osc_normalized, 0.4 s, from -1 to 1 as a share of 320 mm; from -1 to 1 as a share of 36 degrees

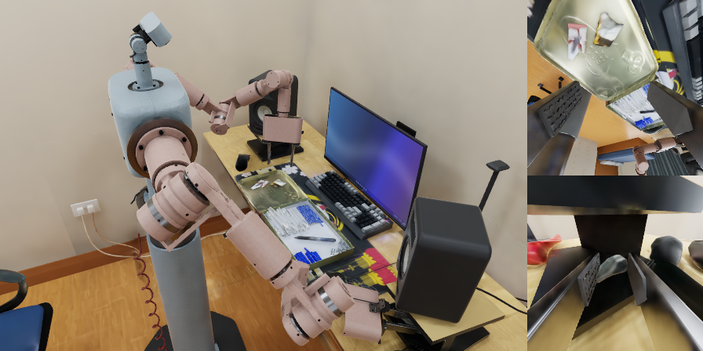R 523 -575 52, 84 -52 -14, -53 -85 -1, 33. L 466 152 154, -14 -22 -97, 82 -58 1, 82. Camera -72 -994 953, 31 76 -56, 93 -38 0

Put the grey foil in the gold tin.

[-0.013, 0.023, 0.016, 0.008, 0.002, 0.011, 0.47, 0.000, 0.000, 0.000, 0.000, 0.000, 0.000, -0.99]
